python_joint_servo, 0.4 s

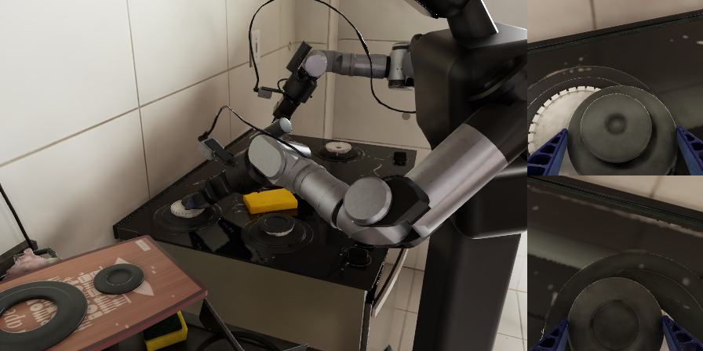R joints -2 -71 -13 -90 -73 60 -93, 417 -544 20, 59 -2 -81, -3 -100 1, 69. L joints -55 19 -41 -82 21 50 63, 563 -83 18, 69 -48 -54, -57 -82 0, 83. Camera 372 920 521, 4 -91 -40, -100 -4 -1
right.servo_j([-0.029, -1.244, -0.220, -1.570, -1.273, 1.052, -1.616])
right.gripper.move(0.069)
left.servo_j([-0.958, 0.330, -0.720, -1.427, 0.367, 0.864, 1.102])
left.gripper.move(0.083)

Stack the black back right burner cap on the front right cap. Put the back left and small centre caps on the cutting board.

right.servo_j([-0.025, -1.242, -0.221, -1.577, -1.272, 1.048, -1.610])
right.gripper.move(0.058)
left.servo_j([-0.975, 0.342, -0.740, -1.430, 0.378, 0.870, 1.082])
left.gripper.move(0.070)
